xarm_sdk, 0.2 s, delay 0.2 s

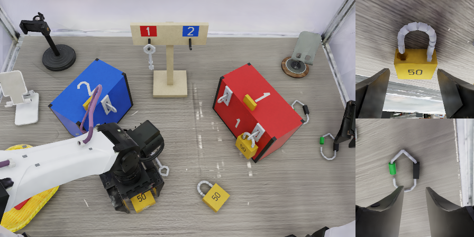R 299 -484 58, 24 -8 -97, -32 -95 -1, 32. L 151 80 27, -8 -4 -100, 48 -88 -1, 74. Camera 5 0 720, 48 -2 -88, -1 -100 2
right.set_servo_cartesian([299.0, -483.8, 57.8, -179.7, -14.7, -18.6])
right.set_gripper_position(312)
left.set_servo_cartesian([150.6, 79.9, 27.0, -179.5, 5.2, 28.5])
left.set_gripper_position(728)

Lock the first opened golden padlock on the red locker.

right.set_servo_cartesian([299.1, -483.8, 57.8, -179.7, -14.7, -18.6])
right.set_gripper_position(317)
left.set_servo_cartesian([150.9, 76.3, 17.1, -180.0, 5.0, 27.7])
left.set_gripper_position(733)
